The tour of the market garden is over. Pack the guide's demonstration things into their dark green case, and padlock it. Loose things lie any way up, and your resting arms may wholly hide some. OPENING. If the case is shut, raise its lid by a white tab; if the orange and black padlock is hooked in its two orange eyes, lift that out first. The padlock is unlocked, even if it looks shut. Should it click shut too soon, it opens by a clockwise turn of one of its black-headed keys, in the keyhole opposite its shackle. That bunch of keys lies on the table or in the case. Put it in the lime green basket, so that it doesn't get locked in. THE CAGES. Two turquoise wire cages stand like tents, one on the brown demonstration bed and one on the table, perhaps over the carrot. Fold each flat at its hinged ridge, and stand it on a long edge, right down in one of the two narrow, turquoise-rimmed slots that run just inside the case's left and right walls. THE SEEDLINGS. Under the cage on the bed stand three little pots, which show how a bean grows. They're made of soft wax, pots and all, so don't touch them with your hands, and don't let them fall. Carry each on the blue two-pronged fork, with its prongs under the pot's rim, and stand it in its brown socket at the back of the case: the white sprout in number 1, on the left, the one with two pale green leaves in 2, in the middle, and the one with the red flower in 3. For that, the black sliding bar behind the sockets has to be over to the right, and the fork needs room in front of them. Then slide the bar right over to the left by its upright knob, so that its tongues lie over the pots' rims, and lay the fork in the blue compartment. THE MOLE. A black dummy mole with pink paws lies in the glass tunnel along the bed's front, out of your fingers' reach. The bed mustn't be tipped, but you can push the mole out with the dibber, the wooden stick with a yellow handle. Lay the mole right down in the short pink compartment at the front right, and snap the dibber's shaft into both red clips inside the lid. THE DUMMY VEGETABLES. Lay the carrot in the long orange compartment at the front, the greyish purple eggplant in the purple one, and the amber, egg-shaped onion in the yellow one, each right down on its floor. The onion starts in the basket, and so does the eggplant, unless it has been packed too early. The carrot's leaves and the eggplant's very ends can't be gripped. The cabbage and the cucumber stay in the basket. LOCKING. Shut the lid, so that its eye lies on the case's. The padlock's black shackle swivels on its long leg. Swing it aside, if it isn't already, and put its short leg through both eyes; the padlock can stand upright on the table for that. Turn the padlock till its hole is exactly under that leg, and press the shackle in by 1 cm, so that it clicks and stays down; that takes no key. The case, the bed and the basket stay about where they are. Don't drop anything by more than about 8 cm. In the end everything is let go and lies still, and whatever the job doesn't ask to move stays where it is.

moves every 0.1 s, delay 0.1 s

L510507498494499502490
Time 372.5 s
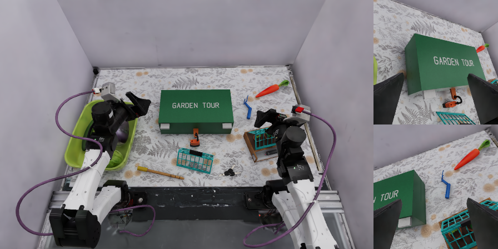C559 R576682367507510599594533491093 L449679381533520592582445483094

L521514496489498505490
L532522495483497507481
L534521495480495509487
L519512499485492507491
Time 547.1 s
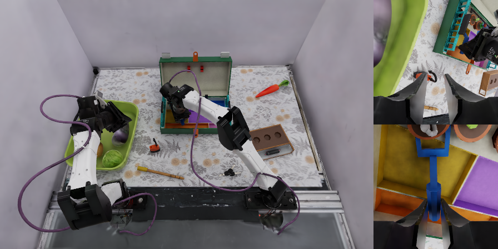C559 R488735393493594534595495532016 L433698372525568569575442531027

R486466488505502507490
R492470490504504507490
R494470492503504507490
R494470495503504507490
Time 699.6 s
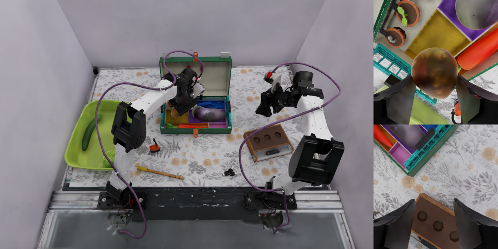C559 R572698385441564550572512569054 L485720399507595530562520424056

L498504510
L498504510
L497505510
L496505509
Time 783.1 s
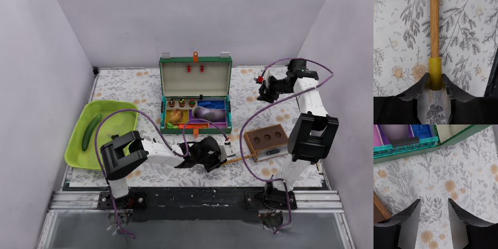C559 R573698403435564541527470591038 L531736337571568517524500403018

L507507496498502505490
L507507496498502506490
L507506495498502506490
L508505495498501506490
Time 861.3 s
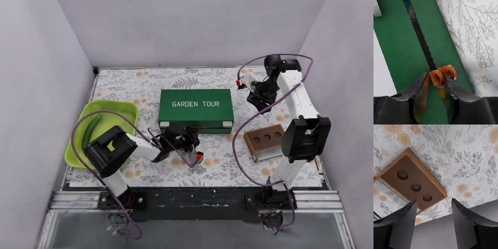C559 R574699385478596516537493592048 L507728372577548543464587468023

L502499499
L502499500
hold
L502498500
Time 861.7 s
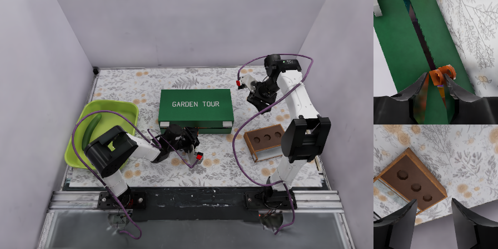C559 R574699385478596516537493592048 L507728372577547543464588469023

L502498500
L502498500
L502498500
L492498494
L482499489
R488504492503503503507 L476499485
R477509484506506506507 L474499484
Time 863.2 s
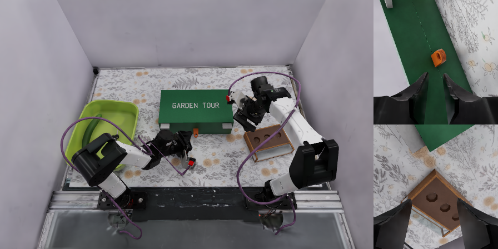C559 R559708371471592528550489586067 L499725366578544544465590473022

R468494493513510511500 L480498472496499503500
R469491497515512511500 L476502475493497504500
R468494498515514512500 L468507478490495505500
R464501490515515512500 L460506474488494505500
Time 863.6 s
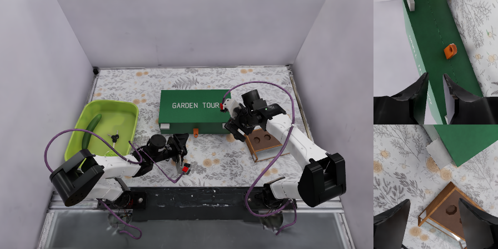C559 R549712364467587537557487581069 L496716359581538545469593478022

R470495494513512511500 L468508479488495504500
R470491499514514513500 L465513492486493504500
R469491501515516514500 L460523504483492506500
R464497494515517514500 L452521512481491505500
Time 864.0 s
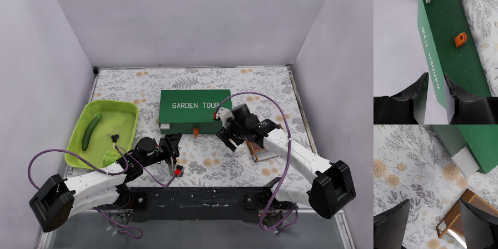C559 R540716358465582546563485576069 L488708355581534548474594478022

R469493496513513512500 L464514506485494502500
R468490503514515514500 L471504504487497499500
R465489507515517515500 L474500505488499498500
R459494503515517516500 L467495512487497497500
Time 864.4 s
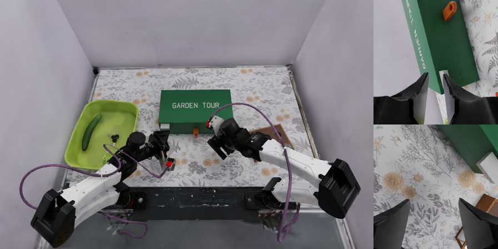C559 R531719353464576554569483570069 L476710361575539553476591467022

R465493502512514514500 L474495508490498498500
R465493507512515514500 L478495506490500497500
R462492511513516515500 L478498507489500496500
R454494509514516515500 L470496513487498495500
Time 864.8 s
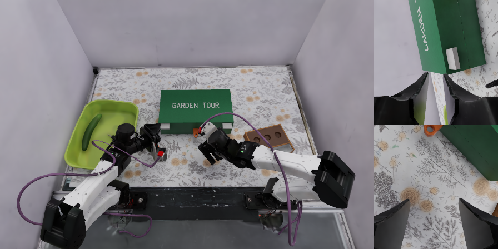C559 R521722350464569563575482563069 L466706367573538557482591462022

R462493507511513514500 L478497509489499495500
R461488509512514516500 L482499510489500495500
R456483512513515518500 L483502512488500494500
R447484510514515519500 L477497520489498493500
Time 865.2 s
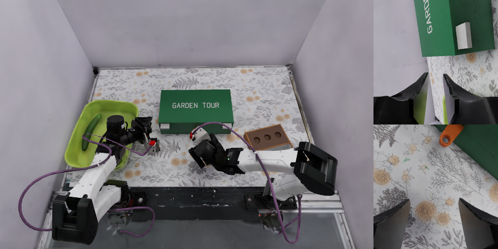C559 R512727349467564570581480556069 L458703374571538560488589457022

R454482508512511517500 L481496515491498494500
R454479509512512519500 L484497515491499493500
R453477510513513519500 L484497517491499493500
R444481507514514519500 L478496526490497492500
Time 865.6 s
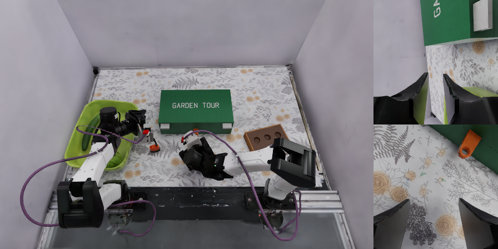C559 R502730349469556577585481549069 L451701382569538562493588453022

R454482506511511517500 L483499518491497493500
R457483505511512517500 L484498517491497492500
R457482506511513518500 L483496519491497491500
R447483505513514518500 L476493529490495490500
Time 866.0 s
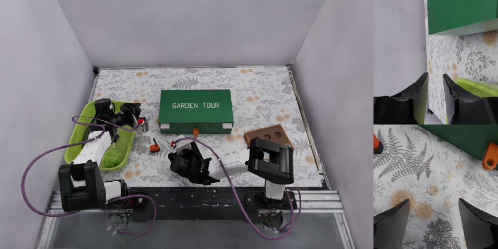C559 R491732348470549582589483543069 L446701390567538563498587450022

R458485502510511516500 L481496521491496491500
R461486502510511515500 L484498516491496491500
R463484504510512516500 L486499512490497491500
R456485504511512516500 L484497516490496491500
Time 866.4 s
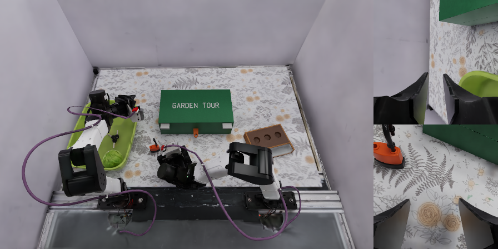C559 R478734348473540588593487535069 L439698400565537566504585448022

R461487501510511515500 L484498514490496491500
R469487500509510513500 L491503503490498492500
R475484501508510512500 L497506496490499492500
R477483502508509512500 L499506492491500493500
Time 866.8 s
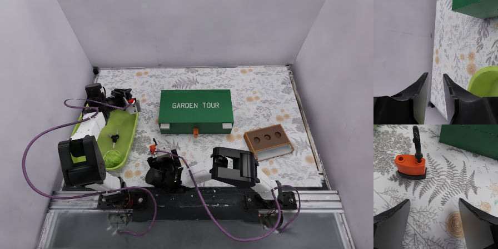C559 R469736348476533591595491529069 L435696407564536568507585448022

R481484502507508510500 L500506492491500493500
R485487501506507508500 L499506492491500493500
R486487500506506508500 L499506492491500493500
R486486500505506507500 L499506493492500494500
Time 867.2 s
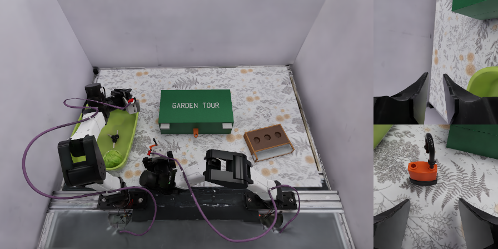C559 R463736348478528594597495524069 L435696407564536568509584447022

R487487500505505507500 L501507494493500496500
R486486500505505507500 L502507495495501497500
R490487500504505506500 L501505496496500499500
R492487500504504506500 L501502498
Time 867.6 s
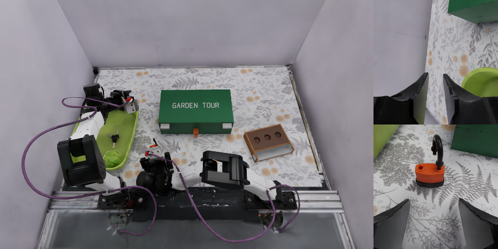C559 R460737348480526594597496522069 L435697405566537565513580442022

R495486499504504505500
R496486500504504505500
R496486500503503505500 L499498501
R496486500503503505500 L499498501
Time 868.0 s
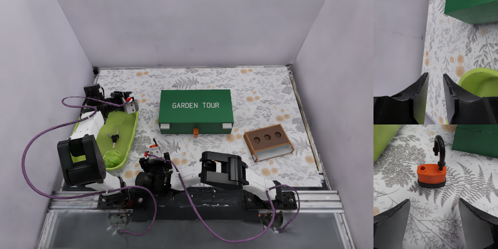C559 R460736348480525595598497521069 L435698405566538564513579440022

R496488499503503504500 L499498501
R496490499502502504500 L499498501
R497494500501501503500 L499498501
L499498501
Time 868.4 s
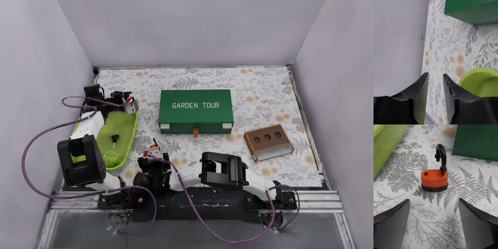C559 R458733348482522596598500519069 L435698405566538564513579440022

L499498501
L499498501
L499498501
L499498501
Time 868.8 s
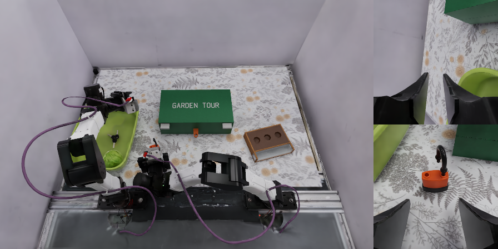C559 R458733348482521596598501519069 L435698405566538565513579440022

hold
R501501501
R502501501
R502502500
R501502500
R500504505
R499507511
R498510514501498499500
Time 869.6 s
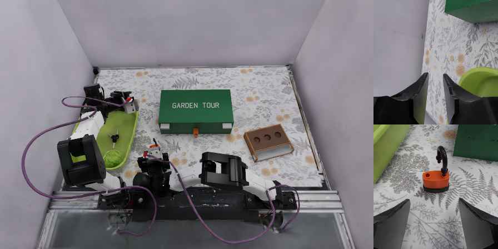C559 R458732348481521596598502519069 L435698405566538565513579440022

R498514518501497498500
R500514515500498497500
R499513515500497497500
R497510512500497498500
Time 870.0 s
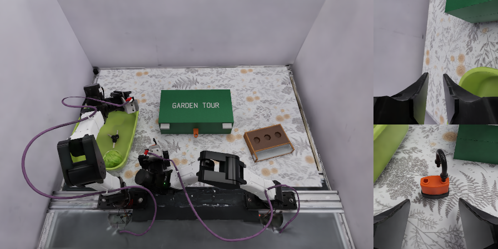C559 R458735352481520596598502519069 L435698405566538565513579440022

R496509511500497499500
R498510509499497498500
R499511509499497497500
R499510509499497497500
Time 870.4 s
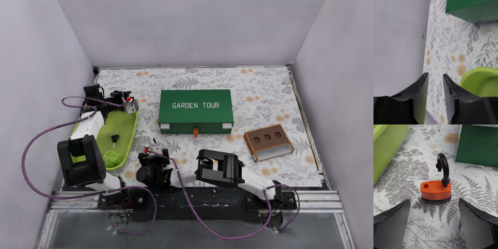C559 R457736354480519596598503520069 L435698405566538565513579441022

R499511510500497497500
R499512511500498497500
R500511509500498497500
R500509507499498498500
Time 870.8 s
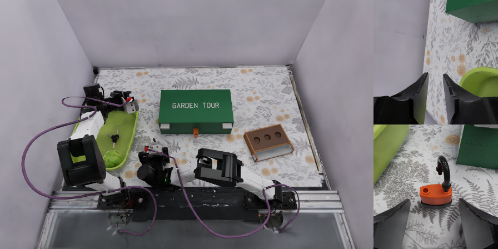C559 R456737357479519596598503521069 L435698405566538565513579441022

R499506504499498498500
R499505503
R500505503
R500505503
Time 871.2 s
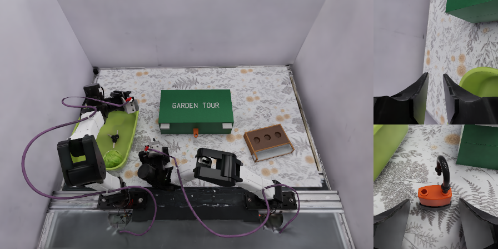C559 R456737357479519596598503521069 L435698405566538565513579441022

R500505503
R500505502
R500504500
R500502499
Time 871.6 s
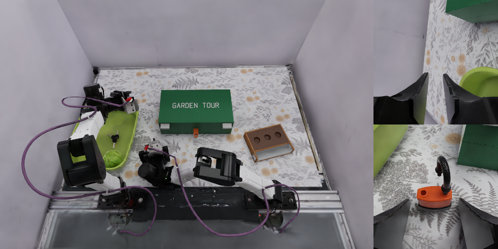C559 R456739358478520596598501522069 L435698405566538565513579441022

hold
hold
R500499499500500501460
R500499499500500501460
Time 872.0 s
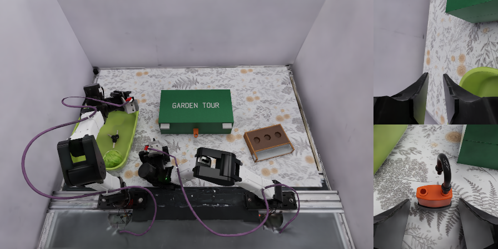C559 R456739358478520595598501522064 L435698405566538565513579441022

R500499500500500501460
R500499500500500500460
R500499500500500500460
R500499499500500500460
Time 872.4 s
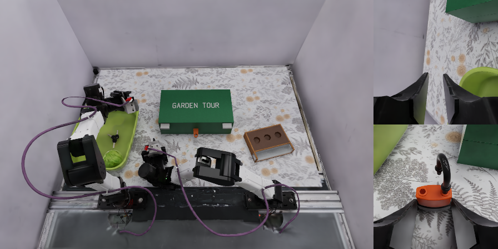C559 R456739358478520595597501522048 L435698405566538565513580441022

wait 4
R500485500
R501471500
R508463501
R516456502500502500490
R527458505501505503490 L508502491496500498493
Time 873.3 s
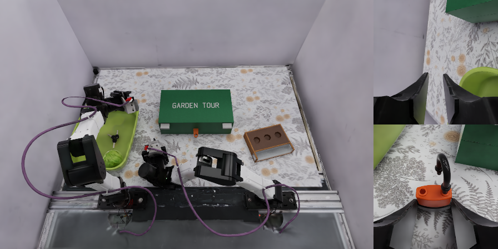C559 R458738358478522595597497523048 L435698405566538565513580441022

R534463508501507505490 L516504482492500495493
R542472511501509506490 L522506474489500493494
R547478513501510506490 L529513465483500491492
R547478514502511506490 L532524459477499490493
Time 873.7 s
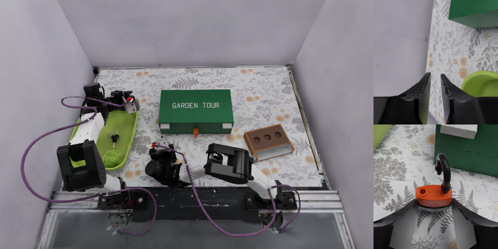C559 R467734358481524595598495521048 L437694403567536565513580442016

R546475514502511508490 L533530457474498489495
R544473514503512509490 L532532455472498489493
R545473513504512509490 L531531455472497488493
R545474513504512509490 L530530455472497489500
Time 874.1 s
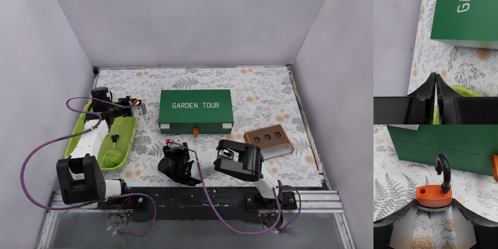C559 R484735360488526596599493514048 L448694392571539558518570431001

R539476512504511508490 L530530455472497489500
R531476512505511509490 L531530455471497489500
R524476511505510509490 L529530456471496489500
R516478509505508508490 L530531457471496490500
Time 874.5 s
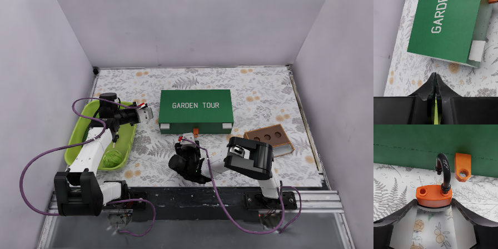C559 R497734362494527596599493508048 L458696380576541550523555420000

R510478508505507508490 L531531458471496490500
R505477507506506508490 L530530462472496491500
R506480507506506508490 L532535473472495492500
R509482507505507507490 L532537484473495494500
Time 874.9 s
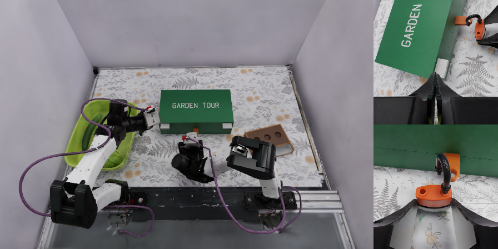C559 R500735362496527596600493506048 L469700369580544541526536410000

R510483508505507507490 L531537493475495495500
R508481509506507507490 L522533498480494496500
R507484508506506507490 L517529501483494497500
R504486507506506507490 L515525502487495498500
